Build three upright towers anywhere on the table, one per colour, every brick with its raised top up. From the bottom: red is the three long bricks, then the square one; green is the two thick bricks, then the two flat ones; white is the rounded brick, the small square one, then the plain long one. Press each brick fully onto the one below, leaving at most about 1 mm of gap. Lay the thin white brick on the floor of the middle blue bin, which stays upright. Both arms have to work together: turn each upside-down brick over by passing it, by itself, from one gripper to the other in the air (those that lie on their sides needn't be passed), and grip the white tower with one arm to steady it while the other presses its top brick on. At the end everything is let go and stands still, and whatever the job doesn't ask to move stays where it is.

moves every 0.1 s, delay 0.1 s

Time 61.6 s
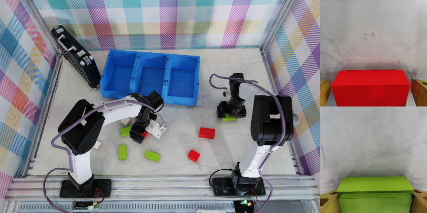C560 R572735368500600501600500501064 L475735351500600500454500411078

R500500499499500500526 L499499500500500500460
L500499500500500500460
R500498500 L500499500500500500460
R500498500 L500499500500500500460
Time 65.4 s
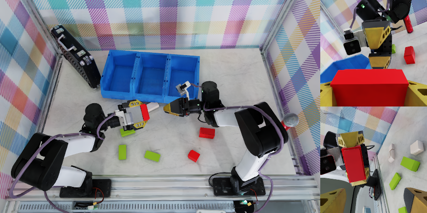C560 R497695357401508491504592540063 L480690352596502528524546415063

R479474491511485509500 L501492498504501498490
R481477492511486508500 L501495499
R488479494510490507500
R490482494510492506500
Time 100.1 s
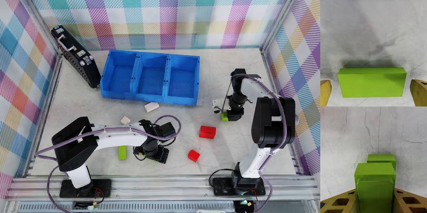C560 R572728366498600498498502600031 L484735322501600500595499468085

R503501508503500498490 L501502500
R503501508503500498490
R503500508503500498490
R503500508503500498490
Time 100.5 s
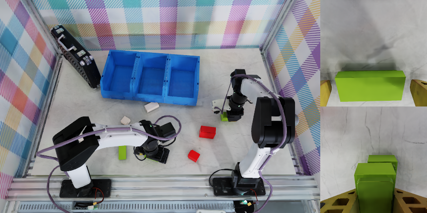C560 R572729366498600498498502600031 L484736322501600500595499468085

R503500507503500498490
R502500506502500498490
R502500504
R502499502
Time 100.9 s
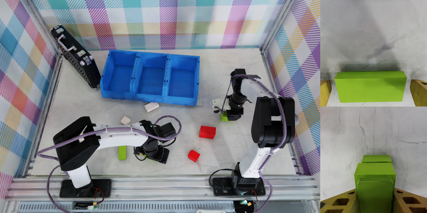C560 R572729368498600500498500600031 L484736322501600500595499468085

R501498502
R500498501
R500498501
R499498502
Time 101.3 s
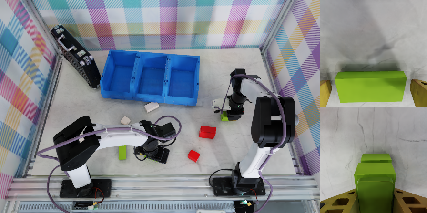C560 R573729368499600500498500600031 L484736322501600500595499468085

R499498501
R499498502
R500498502
R500498501
R500498501
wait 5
R500502499 L500500500500499500460
R500505499498500500490 L500500500500499500460
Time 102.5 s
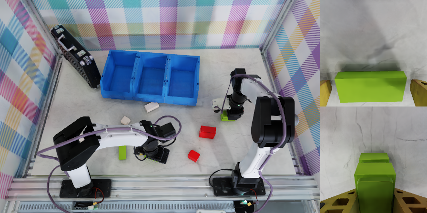C560 R573729368499600500498500600031 L484736322501600500595499468076

R500508496497500500490 L500500500500500500460
R500511494496500500490 L500500500500500500460
R500514492495500500490 L500500500500500500460
R500517490494500500490 L500500500500500500460
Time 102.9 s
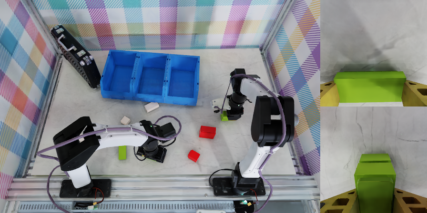C560 R573729368499600499498501600031 L484736322501600500595499468062

R500520487492500500490
R499524484491500500490
R499527481490500500490
R499527478489500500490
R500527478489501501490
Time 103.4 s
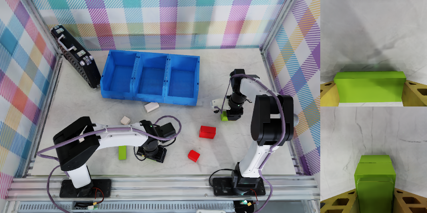C560 R573730368499600498498502600031 L484736322501600500595499468063

R500527478489501501490
R500521483492500500490
R499517486494500500490
R500514489495500500490
R500512490496500500490
R500510492497500500490
R500508494498500500490
R500505496499500500490
R500503498500500500490
R500501499501500500490
R500500500
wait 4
R500501499501500500530
R500501499501500500530
R500501499501500500526
R500501498
R500500497
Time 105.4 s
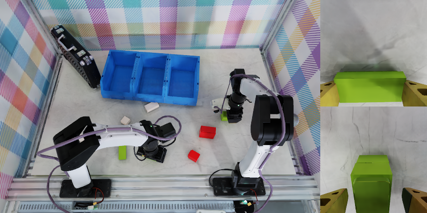C560 R573730369499600499498501600059 L484736322501600500595499468063

R500500497
hold
R500492500 L500492500
R500485500 L500483500
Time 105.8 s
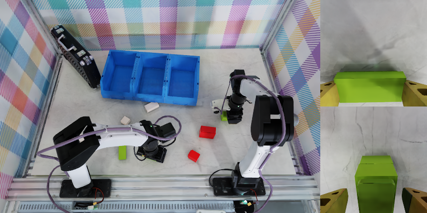C560 R573731368499600499498501600059 L484736322501600500595499468063

R499475500501501501500 L500471502500500497490
R497465499 L502458504500499494490
R491462498504503505500 L506453510501499486490
R485464495506506508500 L508453515501499480490
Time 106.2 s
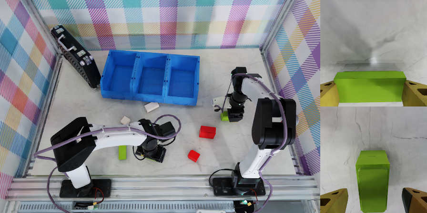C560 R573725369500600503498497600059 L484732322502600500595498469063

R477473491509508514500 L506460518500500476490
R470482489510510518500 L507467518499501473490
R465489488510509522500 L509472516500502471490
R462490495513509523500 L514471517501503469490
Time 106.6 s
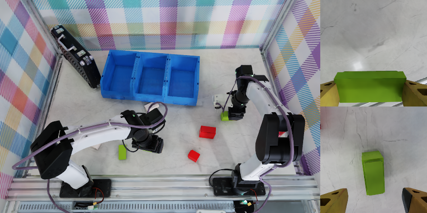C560 R569716366492599515506486599059 L483722327522598499594479473063

R460487502515508525500 L519468519503503466490
R459485504516507526500 L521465521504503465490
R458482506516505528500 L521463521504504464490
R458481506516504529500 L522461521505504464490
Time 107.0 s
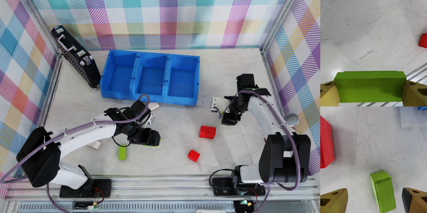C560 R559713361473591530519474595059 L484717332548587497585452477063

R457479506515502530500 L522459521506504463490
R457478505514501530500 L522457521506504463490
R456476505514499531500 L521455522507504463490
R456474505513497531500 L520453522508504462490
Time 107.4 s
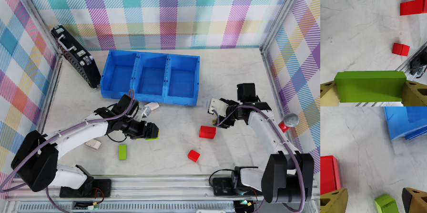C560 R551711360456580541528469591059 L486712337568573497571433480062

R456472504512495532500 L518452521508503462490
R456470504512493532500 L517450521508502462490
R456469502511490532500 L516448522508502462490
R456467501511488531500 L516447523508502462490
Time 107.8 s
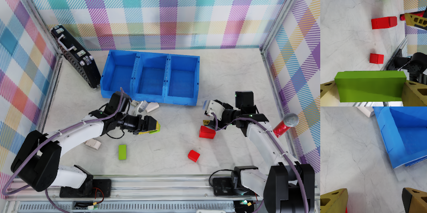C560 R540708358437563546535470589059 L489706342586550499549415481062

R456465500511486530500 L514449523508502463490
R456464498510484530500 L512450521508502464490
R457464496509482529500 L509449518509502466490
R458466495508481528500 L506448516511502469490
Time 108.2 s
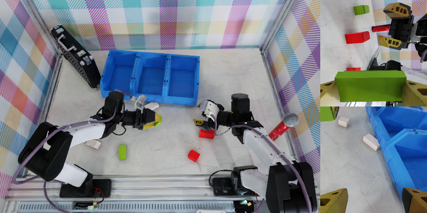C560 R529703357420542543534473590059 L493701348597524502524404485062

R459467493507479526500 L503452510512502477490
R460466491507477524500 L500459505512502484490
R460464490508475522500 L499466500512502489490
R462466488508475520500 L498475500510502492490
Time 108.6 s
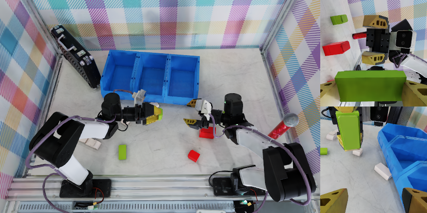C560 R518698356407521529524478595059 L494694351600506502506402482063

R473471490507480515500 L498481500508501494490
R476472492508483512500 L498484501507501495490
R478473494508486510500 L498488501506500496490
R477476496507487509500 L498491501505500498490
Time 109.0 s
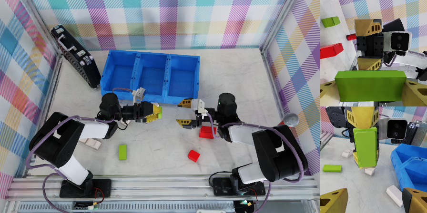C560 R509694353401509513511479597059 L494690351600502501502402478063

R480480498506489508500 L499495501503500499490
R486483500506492506500 L500497501
R488485500506493505500 L500497501
R488487501505494504500 L500498501
